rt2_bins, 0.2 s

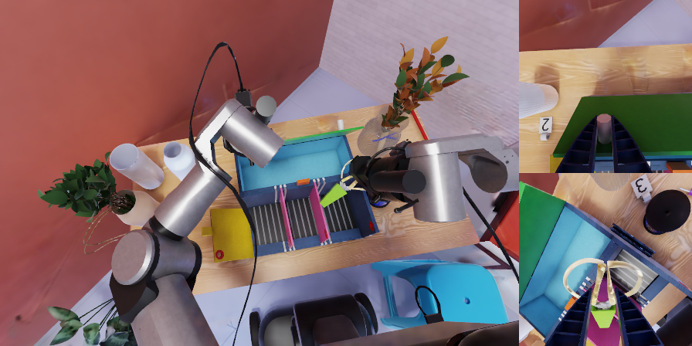R 380 -125 260, 36 -1 -93, -79 -54 -30, 29. L 551 137 270, 45 -1 -89, -3 -100 0, 16. Camera 199 138 895, 37 -2 -93, -19 -98 -5

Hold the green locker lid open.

0 128 128 128 128 128 128 255 132 128 129 128 131 128 231
